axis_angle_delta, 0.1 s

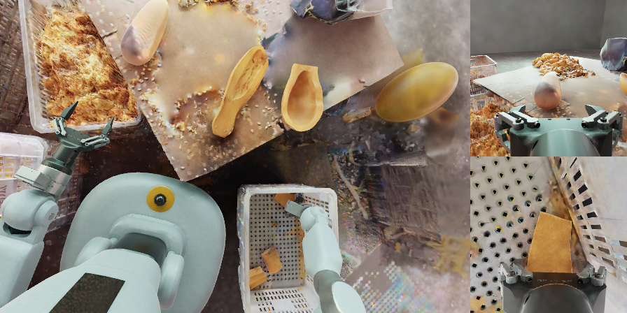R 292 -561 30, 11 -3 -99, 98 -16 11, 83. L 423 212 446, 96 -13 -25, -13 -99 1, 102. Camera 344 -112 1162, 7 -12 -99, 26 -96 14

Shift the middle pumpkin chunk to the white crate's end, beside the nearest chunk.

right position: -0.2 -0.1 2.0; gripper: 8.4
left position: 0.0 0.0 0.0
